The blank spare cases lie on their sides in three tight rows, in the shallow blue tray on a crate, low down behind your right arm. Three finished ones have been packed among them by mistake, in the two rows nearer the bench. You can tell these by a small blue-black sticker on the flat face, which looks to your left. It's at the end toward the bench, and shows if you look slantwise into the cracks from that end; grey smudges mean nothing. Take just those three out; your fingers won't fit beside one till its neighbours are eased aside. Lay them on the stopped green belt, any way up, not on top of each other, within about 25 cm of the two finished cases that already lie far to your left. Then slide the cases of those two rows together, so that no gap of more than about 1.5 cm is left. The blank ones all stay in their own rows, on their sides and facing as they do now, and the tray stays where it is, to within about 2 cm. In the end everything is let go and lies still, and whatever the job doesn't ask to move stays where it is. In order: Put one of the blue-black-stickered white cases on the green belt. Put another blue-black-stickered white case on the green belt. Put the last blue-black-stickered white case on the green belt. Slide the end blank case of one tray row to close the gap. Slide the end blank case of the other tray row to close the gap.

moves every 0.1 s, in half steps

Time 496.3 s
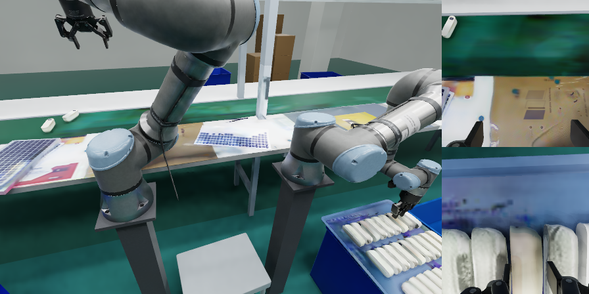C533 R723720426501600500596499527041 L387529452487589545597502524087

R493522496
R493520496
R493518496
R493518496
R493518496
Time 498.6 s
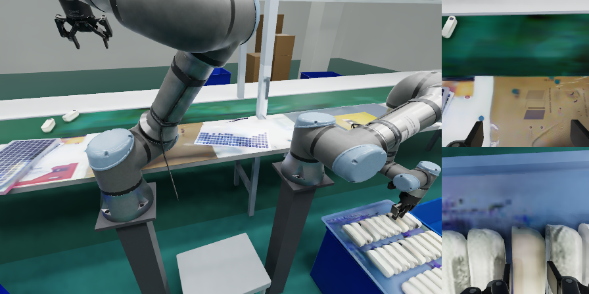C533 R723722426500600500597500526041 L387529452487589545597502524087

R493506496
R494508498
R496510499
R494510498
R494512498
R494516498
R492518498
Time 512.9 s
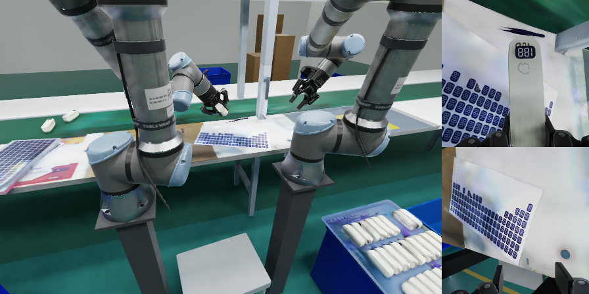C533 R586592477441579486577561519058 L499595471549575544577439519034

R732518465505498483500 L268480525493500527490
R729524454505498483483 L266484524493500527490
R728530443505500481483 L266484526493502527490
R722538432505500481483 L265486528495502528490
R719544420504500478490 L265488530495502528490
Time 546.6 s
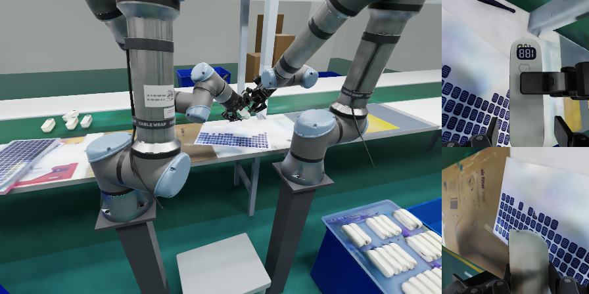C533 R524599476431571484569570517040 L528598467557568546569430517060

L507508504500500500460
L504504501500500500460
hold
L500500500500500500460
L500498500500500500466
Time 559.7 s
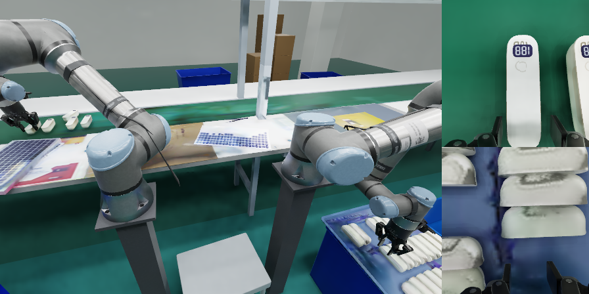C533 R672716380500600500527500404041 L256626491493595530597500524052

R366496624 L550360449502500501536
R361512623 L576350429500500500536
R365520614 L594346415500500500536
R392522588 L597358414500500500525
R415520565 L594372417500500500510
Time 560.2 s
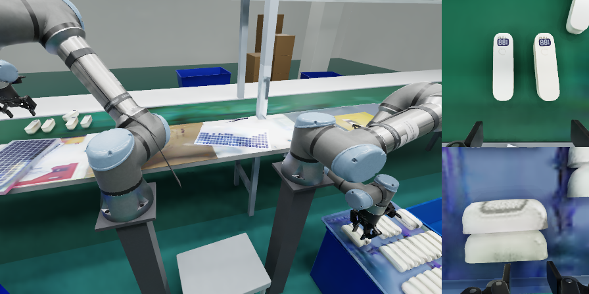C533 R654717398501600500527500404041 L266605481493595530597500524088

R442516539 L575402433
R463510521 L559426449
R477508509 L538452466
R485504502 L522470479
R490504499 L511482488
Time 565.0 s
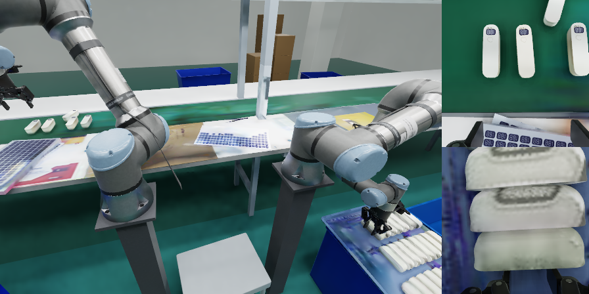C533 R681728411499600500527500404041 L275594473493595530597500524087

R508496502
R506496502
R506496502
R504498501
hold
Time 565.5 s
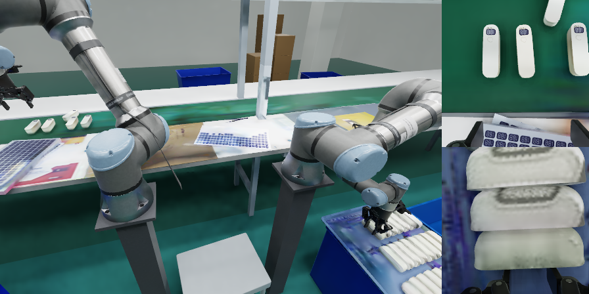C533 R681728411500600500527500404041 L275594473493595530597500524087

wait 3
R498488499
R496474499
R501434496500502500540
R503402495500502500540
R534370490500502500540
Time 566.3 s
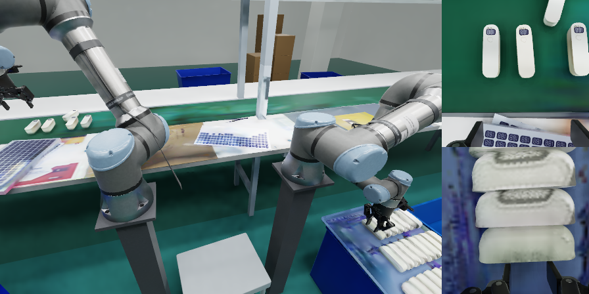C533 R682721411500600500527500404045 L275594473493595530597500524087

R563350487500500500540
R597332484500500500540
R623322480500500500525
R640314478500500500512
R651310477500500500506
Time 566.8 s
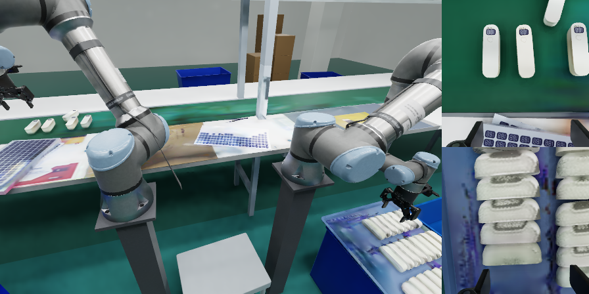C533 R697697409500600500526500404086 L275594473493595530597500524087

R642322477
R632336478
R603370483
R580400488
R550436492
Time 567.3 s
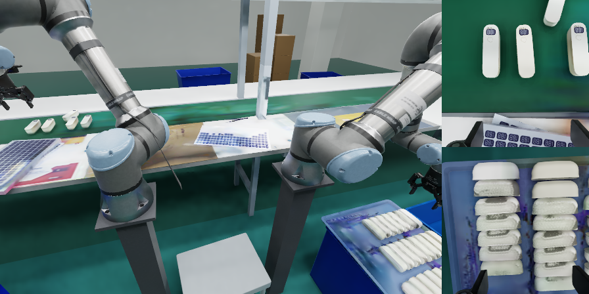C533 R716674406500600500526500404088 L275593473493595530597500524087

R530462495
R515480498
R507490498
R502496499
hold
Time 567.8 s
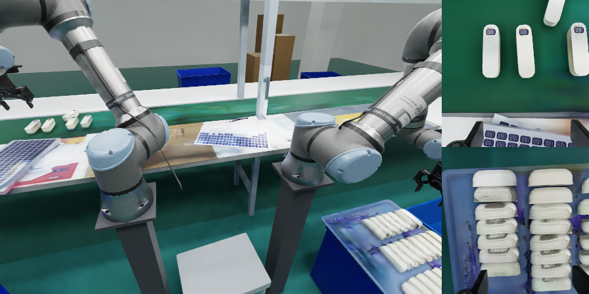C533 R718671406500600500526500404088 L275593473493595530597500524087

hold
hold
hold
hold
hold
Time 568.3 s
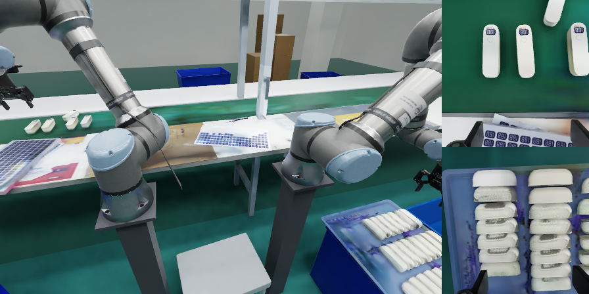C533 R718671406500600500526500404088 L275593473493595530597500524087

hold
hold
hold
hold
hold
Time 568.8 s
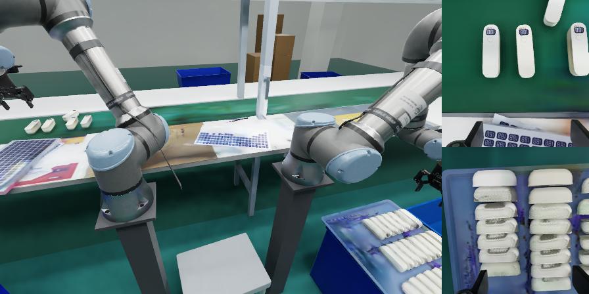C533 R718671406500600500526500404088 L275593473493595530597500524087

hold
hold
hold
hold
hold
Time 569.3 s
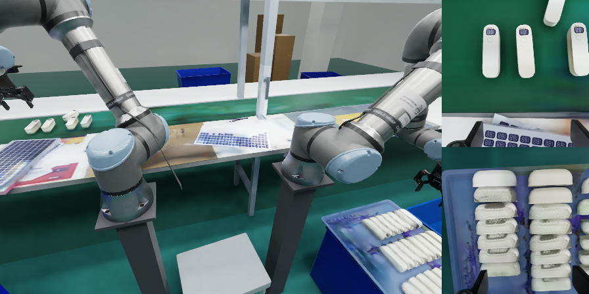C533 R718671406500600500526500404088 L275593473493595530597500524087

done
